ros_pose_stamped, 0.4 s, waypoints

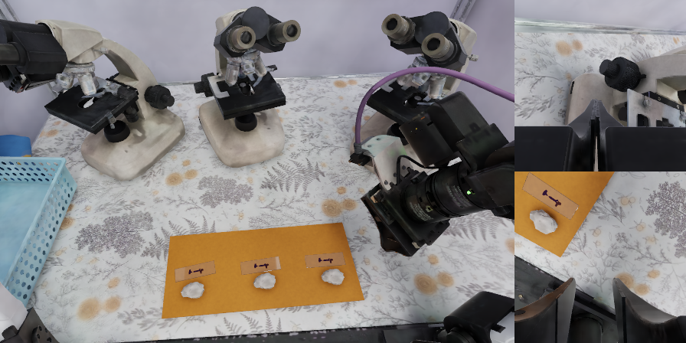R 154 -224 129, 31 22 -93, 59 -81 1, 39. L 565 425 180, 78 -57 -26, -34 -73 59, 0. Camera -47 -2 571, 61 -2 -79, -5 -100 -1
right_pose: {position: {x: 0.1539, y: -0.2237, z: 0.1290}, orientation: {x: -0.933, y: -0.305, z: -0.184, w: 0.056}}
right_gripper: {position: 0.0388}
left_pose: {position: {x: 0.5646, y: 0.4255, z: 0.1804}, orientation: {x: 0.794, y: 0.007, z: 0.486, w: 0.365}}
left_gripper: {position: 0.0000}

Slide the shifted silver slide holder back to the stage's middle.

right_pose: {position: {x: 0.1539, y: -0.2237, z: 0.1290}, orientation: {x: -0.933, y: -0.305, z: -0.183, w: 0.057}}
right_gripper: {position: 0.0391}
left_pose: {position: {x: 0.5659, y: 0.4179, z: 0.1751}, orientation: {x: 0.790, y: -0.005, z: 0.481, w: 0.379}}
